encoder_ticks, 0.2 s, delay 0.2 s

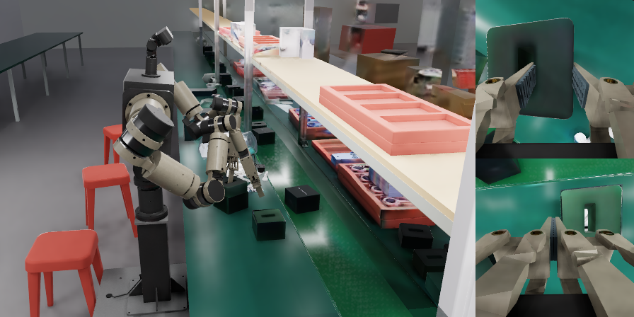R joints 145 -103 41 100 19 -123 -115, 400 -211 141, 37 8 -92, -4 -99 -11, 0. L joints -132 -112 154 -84 -43 97 71, 296 1 110, -20 -37 -91, -49 84 -23, 38. Camera 93 -1769 858, 13 93 -34, 99 -14 0
3700,871,2516,3190,2259,646,740,0,549,776,3803,1088,1556,3157,2854,38

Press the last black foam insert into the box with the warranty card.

3608,822,2533,3249,2378,646,960,0,549,776,3803,1088,1556,3157,2853,0
